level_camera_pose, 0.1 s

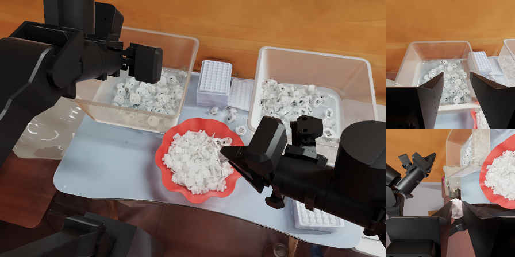R 56 355 153, -79 37 49, 37 92 -10, 15. L -134 358 378, 22 63 74, 96 -2 -26, 41. Camera 636, 0 87 49, 100 1 0
R514589288421537549537592490015 L466590344522563574596498474041

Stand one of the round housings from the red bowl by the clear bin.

R515585284416531545528595488012 L466590345522563574596498474041
